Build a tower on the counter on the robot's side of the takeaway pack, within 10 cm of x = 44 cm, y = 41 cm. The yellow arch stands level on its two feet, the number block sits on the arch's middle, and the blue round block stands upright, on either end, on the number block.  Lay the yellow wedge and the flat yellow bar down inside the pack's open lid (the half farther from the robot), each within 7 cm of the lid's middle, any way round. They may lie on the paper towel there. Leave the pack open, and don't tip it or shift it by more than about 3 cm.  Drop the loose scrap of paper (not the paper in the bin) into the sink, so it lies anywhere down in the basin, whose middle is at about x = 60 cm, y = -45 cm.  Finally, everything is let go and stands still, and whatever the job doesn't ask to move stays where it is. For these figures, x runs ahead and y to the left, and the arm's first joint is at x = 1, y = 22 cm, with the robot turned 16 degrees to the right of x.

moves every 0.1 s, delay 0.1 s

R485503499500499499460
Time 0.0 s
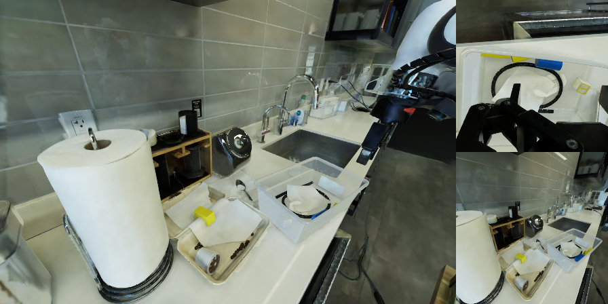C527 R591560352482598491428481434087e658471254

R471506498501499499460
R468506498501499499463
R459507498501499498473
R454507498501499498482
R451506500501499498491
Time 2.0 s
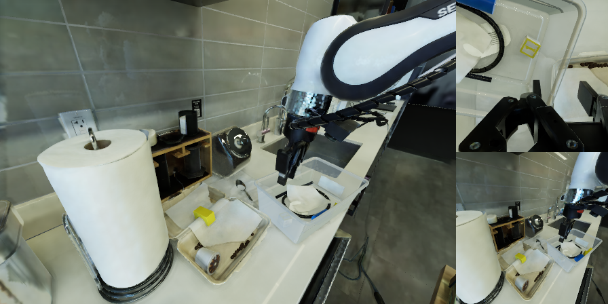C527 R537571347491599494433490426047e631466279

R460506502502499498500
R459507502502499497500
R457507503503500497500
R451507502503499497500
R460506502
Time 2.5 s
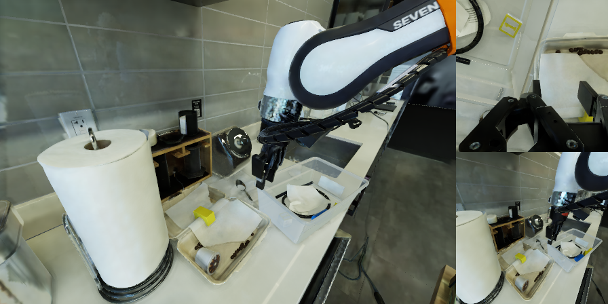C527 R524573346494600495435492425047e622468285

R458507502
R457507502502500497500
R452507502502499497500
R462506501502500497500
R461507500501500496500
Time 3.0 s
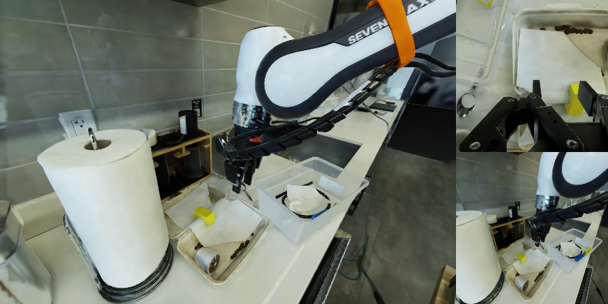C527 R508576345495600498437495423047e611472292

R461507500501500496500
R460506500501499496500
R464506500501499496500
R470507501501500496500
R475507502501500497500
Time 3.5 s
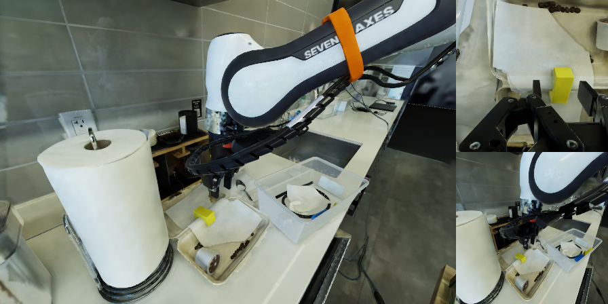C527 R495580344497600498438497421047e602478297

R479507502501501497500
R483505502501501497500
R486504501501501497500
R488503501502501497500
R489502501502501497500
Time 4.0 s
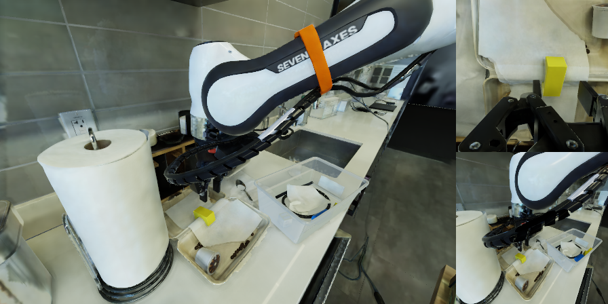C527 R489583344498600498439498421047e596482299

R490502500
R490502500
R493501501
R496500501
R499499502
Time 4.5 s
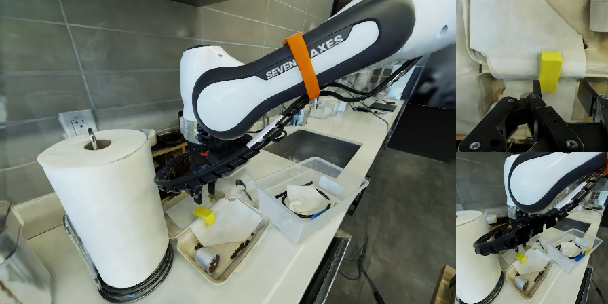C527 R486584344499600499439498421047e594484300

R500498501
R500497501
R501497501
R500498501
hold
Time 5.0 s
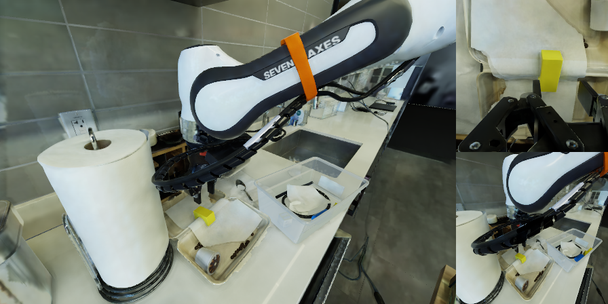C527 R486583344500600500438500421047e593484300

hold
hold
hold
hold
hold
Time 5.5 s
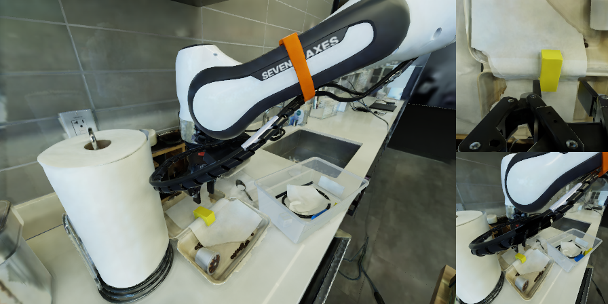C527 R486584344501600500438500422047e592485300

hold
R502508499
R502517498500501500500
R503526497500502500500
R503530497
R502526498
R502523499501502502500
R501519499
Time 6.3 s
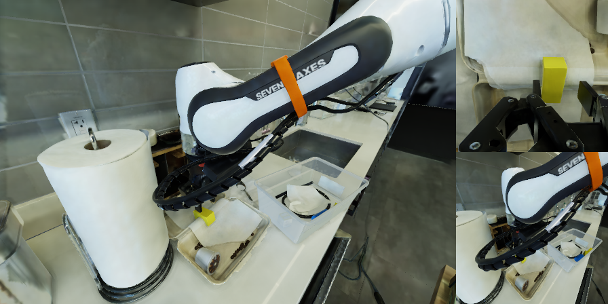C527 R487591344503600499436501423047e590487301

R501516499
R501513499
R501512499
R501512499
R501512499
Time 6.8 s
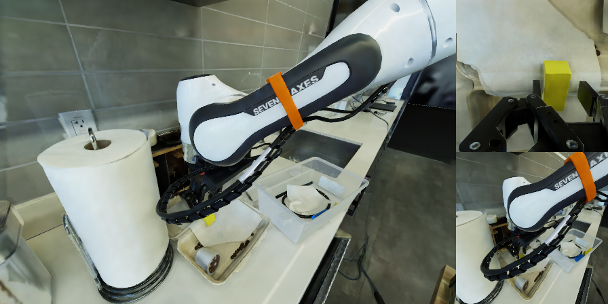C527 R487596344503600499435501424047e589488302

R501513499
R501510499
R501507499
R501504499
R501502499
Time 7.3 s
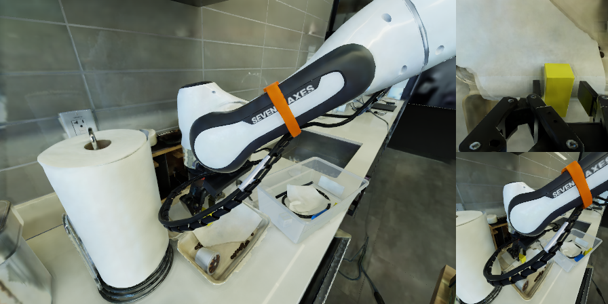C527 R486599344502600499435501424047e588489302

R502501499
R503500499
R504498499
R504498499
R504498499
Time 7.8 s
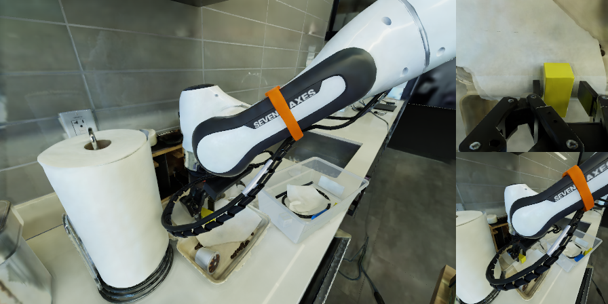C527 R486600344500600500435500424047e589488302

R503498499
hold
hold
hold
hold
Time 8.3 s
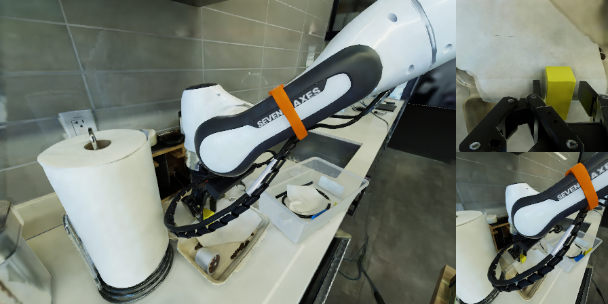C527 R487600344501600500435501424047e589488302

hold
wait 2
R499500500500500500460
R499500500500500500460
R499500500499500500460
R499500500500500500464
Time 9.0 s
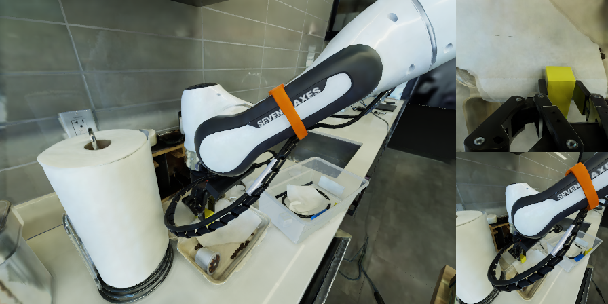C527 R487600344501600500435501424032e589488302

R499500500499500500471
R499500500499500500471
R499500500499500500471
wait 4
R500491500
R501481499
R509470494501499501490
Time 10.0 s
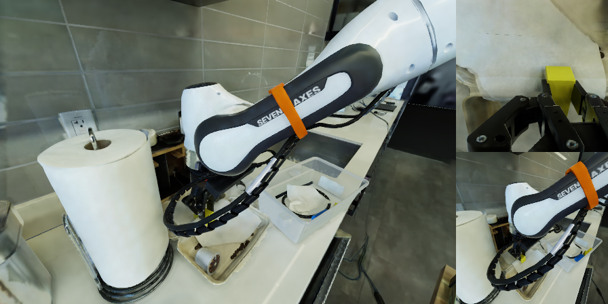C527 R487599344500600500435500424029e591486301

R517462489
R529463480502499501490
R540468473503499501490
R543476471503499501490
R547485468503499502490
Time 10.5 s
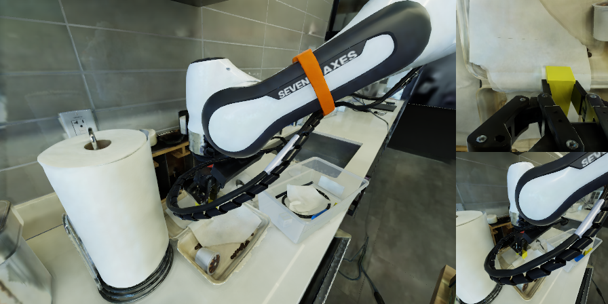C527 R492586340499600502436501423029e598480296

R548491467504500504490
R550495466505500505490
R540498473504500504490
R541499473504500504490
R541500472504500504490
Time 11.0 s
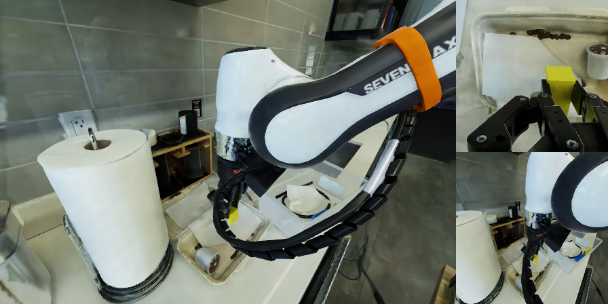C527 R505584331496600506436502423029e611471288

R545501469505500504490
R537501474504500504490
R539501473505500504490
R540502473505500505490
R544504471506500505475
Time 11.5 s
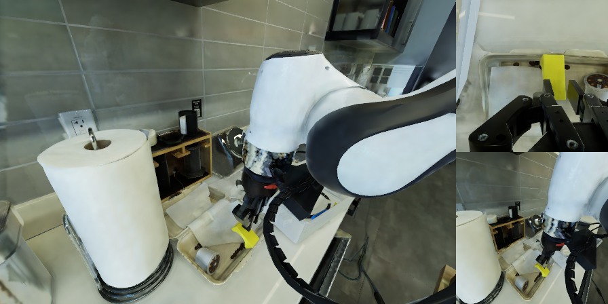C527 R516585323493599509436503423020e621468281

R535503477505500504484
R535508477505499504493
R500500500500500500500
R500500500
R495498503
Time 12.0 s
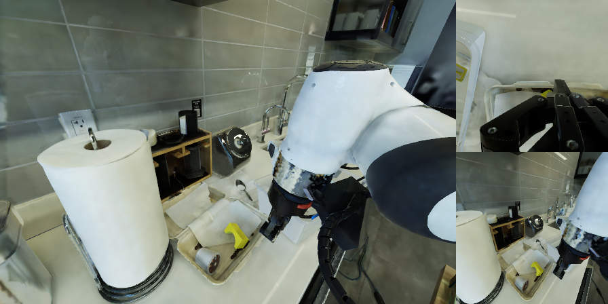C527 R524586317490599512436503423000e630466275

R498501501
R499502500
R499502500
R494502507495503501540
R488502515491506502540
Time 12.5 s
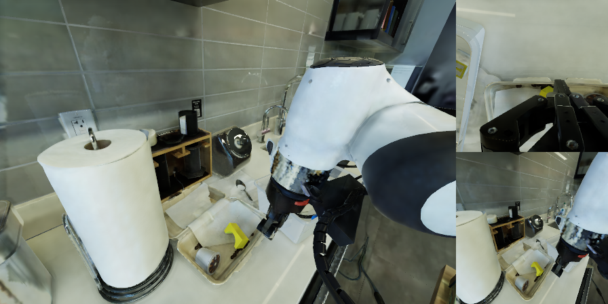C527 R524586317490599511435502424001e629466276

R482502525486510504540
R478502533483511505538
R482503527487508503530
R482505525487507503521
R482506520488506502512
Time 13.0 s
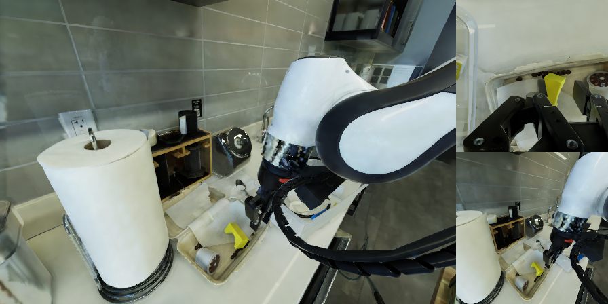C527 R520586325485599497425486435041e624467280

R482505518488506503500
R486504515491504502500
R488507513492503502500
R490508510494502501500
R491509508494501501500
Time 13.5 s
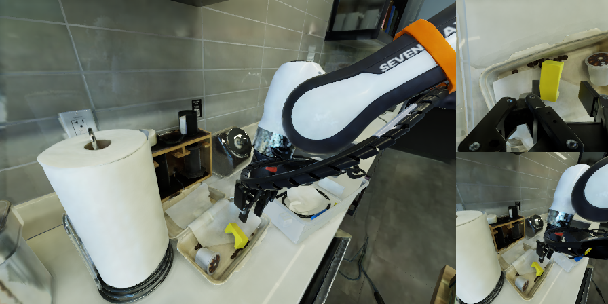C527 R515587330480597486421476444049e619469286

R492508508495501501500
R492508508495501501500
R493508508495501501500
R493508508496501501500
R495506506497500501500
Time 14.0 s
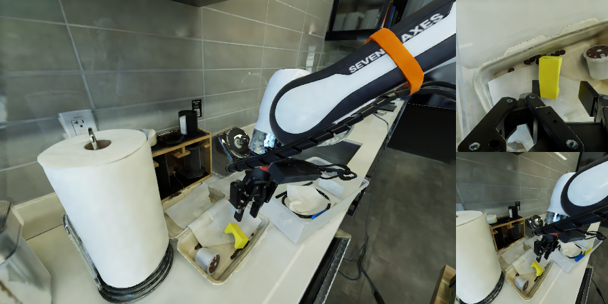C527 R512590333478596481419471449049e615470289

R497504504
R498502503
R499501502
R499501502
R499501502
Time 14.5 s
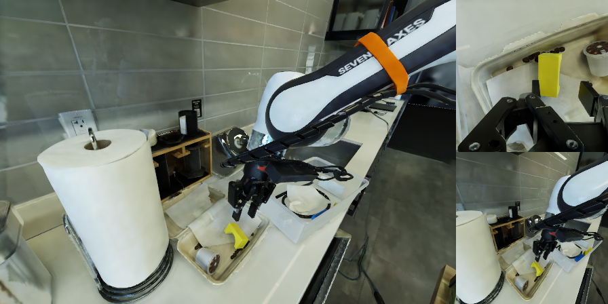C527 R512590333477595480419470450049e614471290

R500502502
R500502502
hold
hold
hold
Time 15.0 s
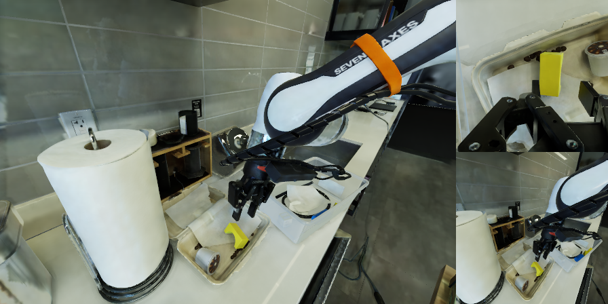C527 R512591334477595479419470449049e613471291

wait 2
R498507498
R496515496500500502500
R494523495
R492528495
R494525497502501502500
R494522497503501502500
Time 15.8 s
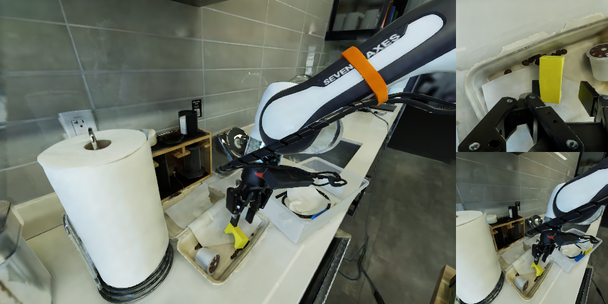C527 R510596333477594477420468449049e611472292

R495518497503501502500
R496515497503501502500
R498513497
R498512497
R499511497
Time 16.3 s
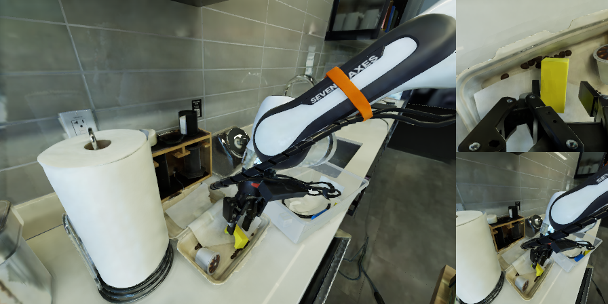C527 R508602332476594477420467450049e607474294

R499512497
R499512497
R499509497
R500506498
R500504498
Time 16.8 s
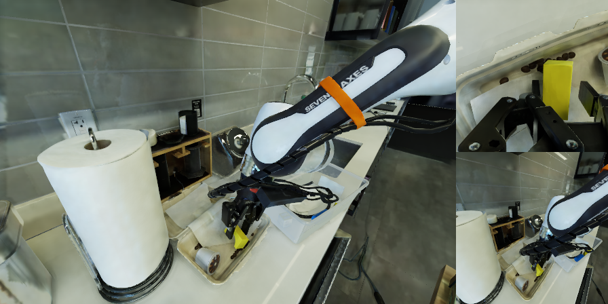C527 R508605331476594477420467450049e605475295

R500502498
R500502498
R500502498
R501502498
R502501498
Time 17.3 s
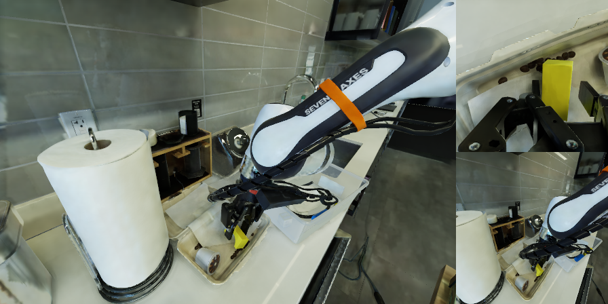C527 R507606331475594479420467450049e605475295

R503500499
R502498500
R502497501
R501497500
R501497500
R502497500
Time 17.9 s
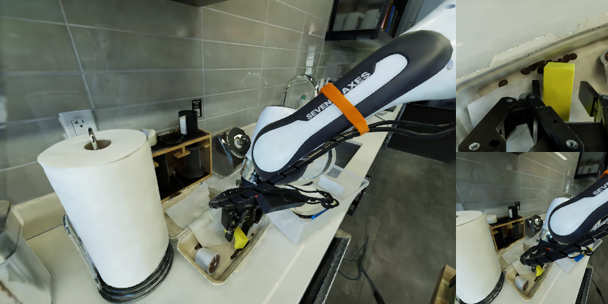C527 R507606331475595480420468449049e605475295

R502498500
hold
hold
hold
hold
